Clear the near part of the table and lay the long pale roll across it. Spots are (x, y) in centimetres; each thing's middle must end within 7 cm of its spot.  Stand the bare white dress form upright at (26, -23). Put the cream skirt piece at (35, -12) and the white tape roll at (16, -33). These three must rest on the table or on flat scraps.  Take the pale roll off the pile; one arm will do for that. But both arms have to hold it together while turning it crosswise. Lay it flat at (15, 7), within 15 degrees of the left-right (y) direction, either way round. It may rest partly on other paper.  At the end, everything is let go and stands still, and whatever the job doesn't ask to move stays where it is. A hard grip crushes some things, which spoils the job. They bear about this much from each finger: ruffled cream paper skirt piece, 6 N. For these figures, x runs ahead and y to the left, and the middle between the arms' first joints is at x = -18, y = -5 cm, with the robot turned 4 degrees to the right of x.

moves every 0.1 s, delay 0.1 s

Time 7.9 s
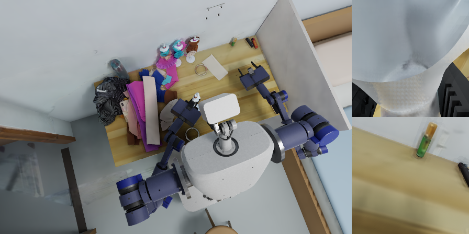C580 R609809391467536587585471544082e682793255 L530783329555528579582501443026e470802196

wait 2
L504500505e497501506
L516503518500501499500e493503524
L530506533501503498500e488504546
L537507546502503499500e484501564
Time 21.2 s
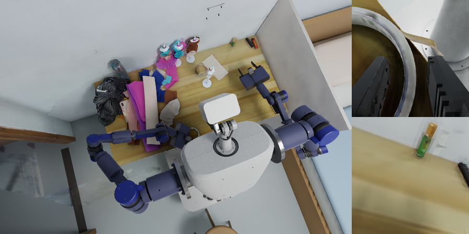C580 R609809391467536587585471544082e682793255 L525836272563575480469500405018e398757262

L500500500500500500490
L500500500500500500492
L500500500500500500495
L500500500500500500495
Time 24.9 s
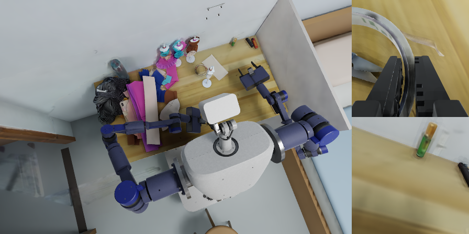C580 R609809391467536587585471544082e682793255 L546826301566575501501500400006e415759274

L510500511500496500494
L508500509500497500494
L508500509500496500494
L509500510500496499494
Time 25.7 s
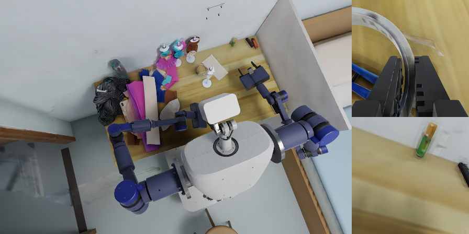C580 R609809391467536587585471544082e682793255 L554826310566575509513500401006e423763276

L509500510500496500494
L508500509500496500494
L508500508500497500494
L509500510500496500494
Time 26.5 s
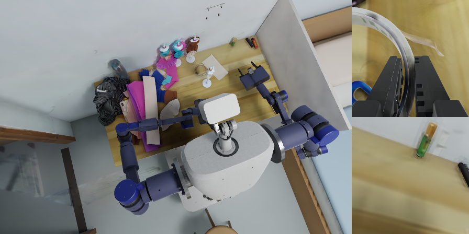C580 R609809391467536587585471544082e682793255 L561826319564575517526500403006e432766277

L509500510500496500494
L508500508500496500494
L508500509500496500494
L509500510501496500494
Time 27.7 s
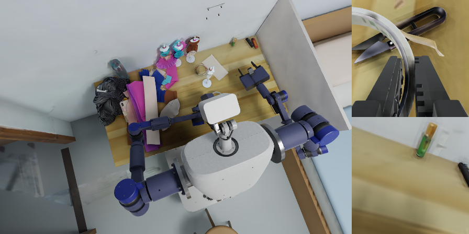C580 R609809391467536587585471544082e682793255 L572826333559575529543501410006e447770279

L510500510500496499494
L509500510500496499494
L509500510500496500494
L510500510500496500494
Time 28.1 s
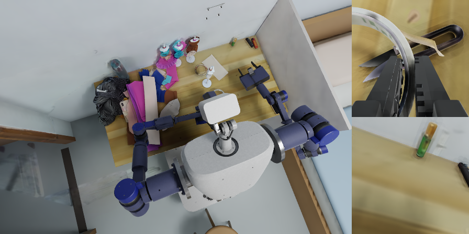C580 R609809391467536587585471544082e682793255 L576826338557575533549501413006e453770279

L510500510500496500494
L508500509500496500494
L508499509500496500494
L509500509500496500494
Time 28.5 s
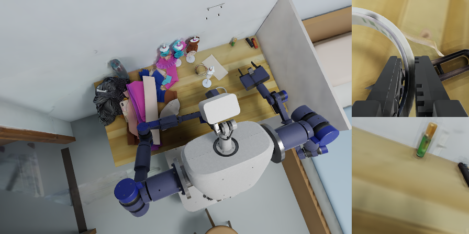C580 R609809391467536587585471544082e682793255 L579826342555575537554501416006e459770279

L510500510500496500494
L510500510500496500494
L510499510500496500494
L509499510500496500494
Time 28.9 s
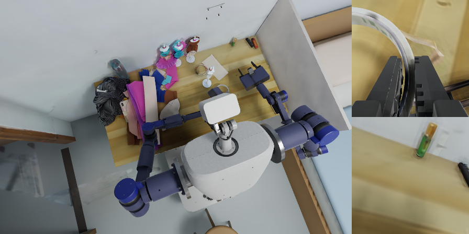C580 R609809391467536587585471544082e682793255 L583827347553575540560501420006e465769279

L509500510500496500494
L508500508500496500494
L508503507
L508507508
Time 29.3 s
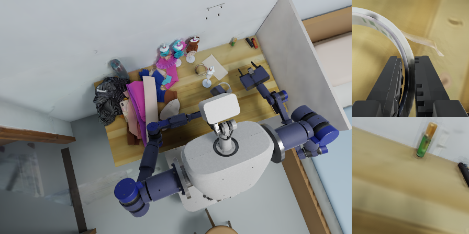C580 R609809391467536587585471544082e682793255 L586827351550575543565501424006e472768279

L508508508
L507507507
L505509504
L503512503
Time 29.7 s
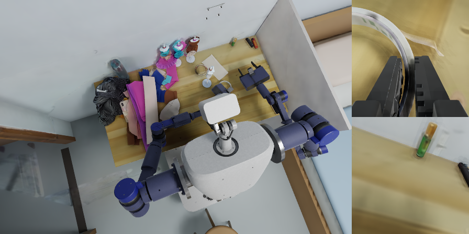C580 R609809391467536587585471544082e682793255 L589830355550575544565501424006e477767279

L502512502
L502510500
L501509500
L500505500500501500522
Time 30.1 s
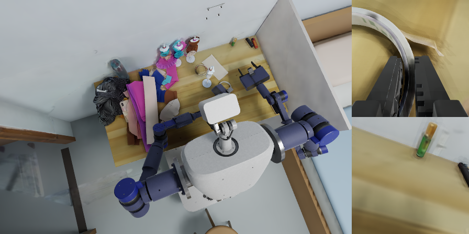C580 R609809391467536587585471544082e682793255 L589835355550575544565501424006e479768278

L500501499500501500522
L500500500500500500514
hold
hold
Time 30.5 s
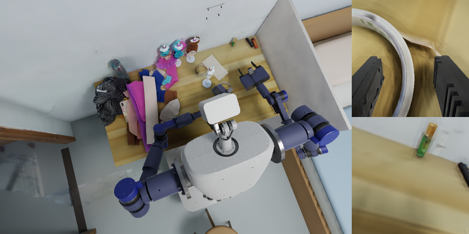C580 R609809391467536587585471544082e682793255 L590836355550575543565501424028e479768278

hold
L499490500500500500512
L498480499500500500512
L489468494500500500540
L481459488500500500539e465493513
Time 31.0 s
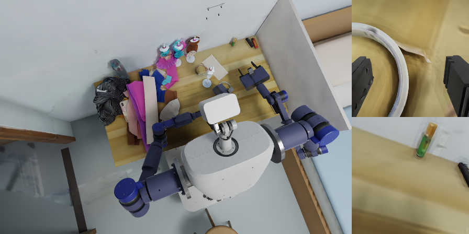C580 R609809391467536587585471544082e682793255 L589830354551575543564500423046e477767279

L487476494501500500525e478494509
L496495501501500500509
hold
hold
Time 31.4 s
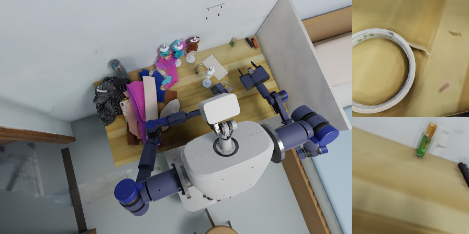C580 R609809391467536587585471544082e682793255 L585821352551575543564501423078e469766282

hold
L494501500499499501500e497500500
L477504501496496503500e488501501
L455507501492492505500e476502501
L436507500489490506500e464502501
L422505496487488508500e456500500
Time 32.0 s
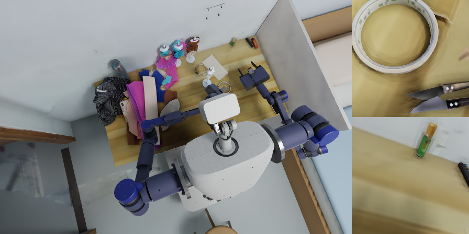C580 R609809391467536587585471544082e682793255 L572823351543581540570498429078e462766282

L410501492486487510500e451499498
L407495486487488510500e448498495
L405490482487487510500e447496493
L410485477488489510500e450494491
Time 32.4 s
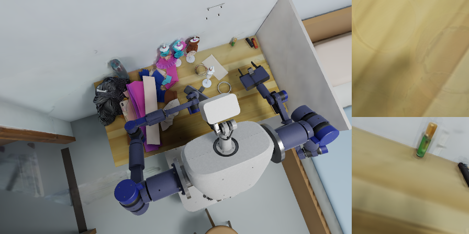C580 R609809391467536587585471544082e682793255 L534823345524593528583495444078e442766280

L419483476490491509500e455494490
L430484478492493508500e462494489
L447487483495495507500e473495491
L469491490497497504500e484497495
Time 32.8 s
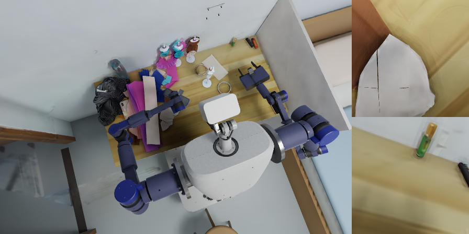C580 R609809391467536587585471544082e682793255 L502816335509598517589499455078e424763276

L489496496e494498498
L498499500
hold
hold
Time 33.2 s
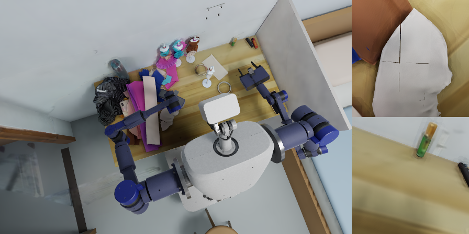C580 R609809391467536587585471544082e682793255 L496814333507599515590501457078e421763275

hold
L499505497501500499460
L498510493503500499460
L497512492503500499460
L497512493503501498468
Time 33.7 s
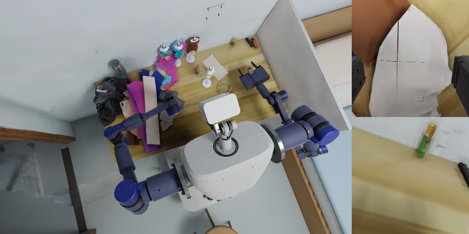C580 R609809391467536587585471544082e682793255 L496816331508598518590501456041e419765272

L497512493503501498481
L497512492503501499492
L497511493503500499500
L497510494502500498500
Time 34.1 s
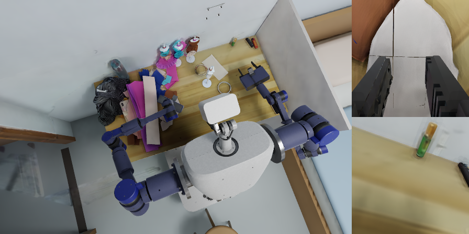C580 R609809391467536587585471544082e682793255 L495821328510597522589501455018e415768267

L498507496
L499507497
L499508497
L499508497
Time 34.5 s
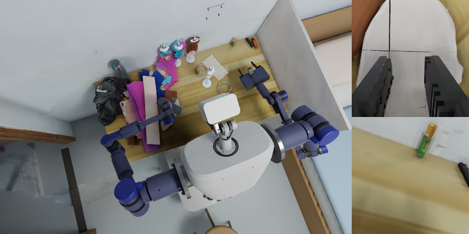C580 R609809391467536587585471544082e682793255 L494824327512596524590500456017e414770263

L499507498
L499506498
L500506498
L500506499
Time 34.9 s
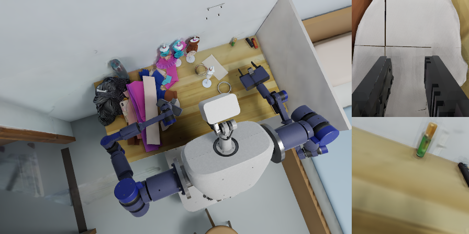C580 R609809391467536587585471544082e682793255 L494827326512596524589500455017e413771261

L499505499
L499504499
L500504499
L500504499
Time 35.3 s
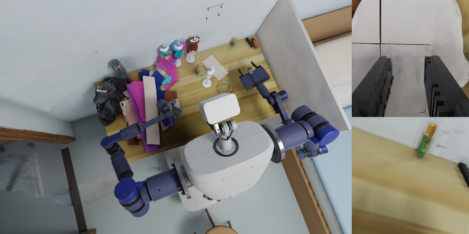C580 R609809391467536587585471544082e682793255 L494829325512596524589500455017e413772260

L499504499
L499504499
L499503499
L499503499
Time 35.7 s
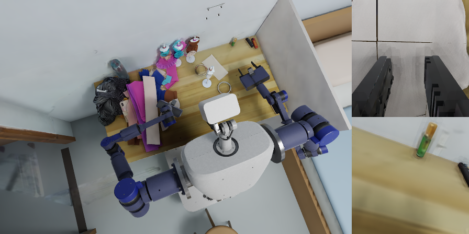C580 R609809391467536587585471544082e682793255 L494831325512596524589500455017e413773260

L499504499
L500504499
L500504499
L499504499
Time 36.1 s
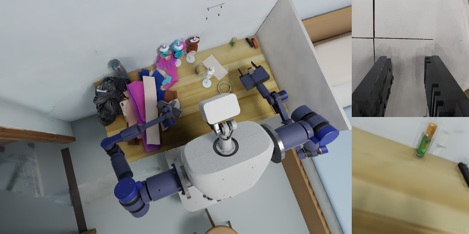C580 R609809391467536587585471544082e682793255 L494832324512596524589500455017e413773259

L499502499
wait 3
L500502500
L500504500
L500502500
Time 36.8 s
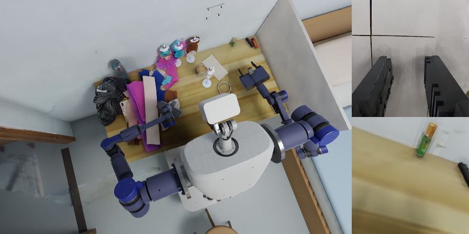C580 R609809391467536587585471544082e682793255 L494833324512596524589500455017e413774258

L500502500
L500503501
L500504500
L500504500
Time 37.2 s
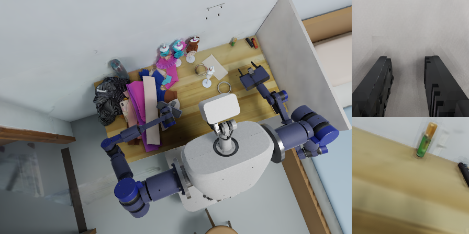C580 R609809391467536587585471544082e682793255 L494834324512596524589500455017e413774258

L500502500
hold
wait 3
L506500502
L512501504501499500500
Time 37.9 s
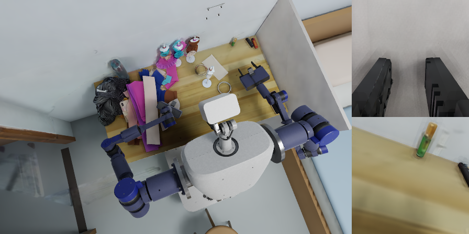C580 R609809391467536587585471544082e682793255 L494835324512596524589500455017e413774258

L514501504
L509500503
L509500503501499500500
L512500505
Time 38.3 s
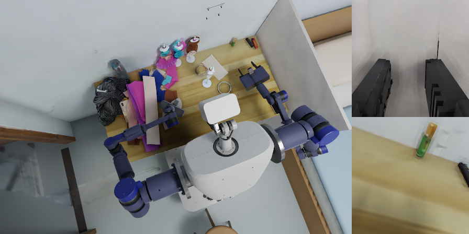C580 R609809391467536587585471544082e682793255 L498836326511596525590501456017e417775260

L513500505500499499500
L513500505
L513500506501498500500
L513499507
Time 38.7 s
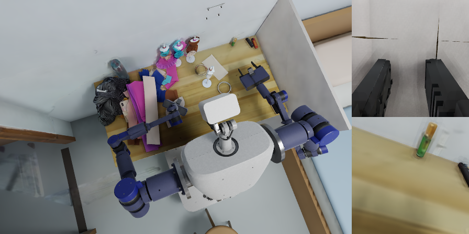C580 R609809391467536587585471544082e682793255 L503836329511596526591501458017e421775263

L512499507500499499500
L512500507500498499500
L511500506
L510499507501498500500
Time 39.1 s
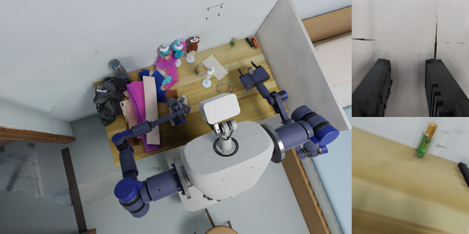C580 R609809391467536587585471544082e682793255 L508836332511596527592501460017e426775266

L510499509
L511500509500498500500
L511499509500498499500
L511499509501498499500
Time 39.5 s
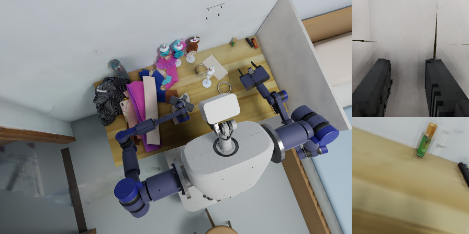C580 R609809391467536587585471544082e682793255 L512836335510596528593501463017e431775269

L506500506
L505500507500499500500
L507501511500498500500
L508500512501497500500
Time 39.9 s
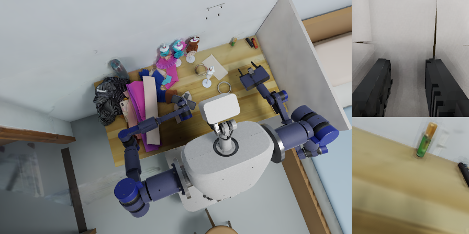C580 R609809391467536587585471544082e682793255 L515836338510595528594501465017e435775271

L508499511
L508499511500498500500
L506499509
L505499509501498499500
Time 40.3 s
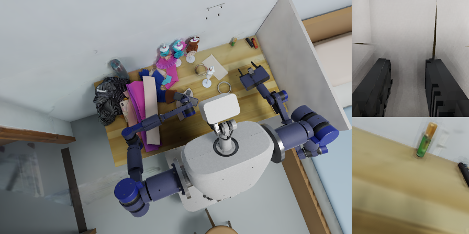C580 R609809391467536587585471544082e682793255 L518836343509595529595501468017e439773273

L505500511501497499500
L505500513
L505499513500498500500
L505498513500497500500
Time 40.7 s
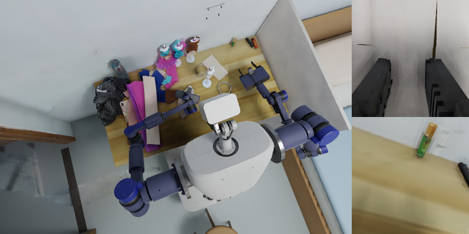C580 R609809391467536587585471544082e682793255 L520836348508595530596501472017e443772275

L504498509
L503499510501498500500
L502501513
L503501514500498500500
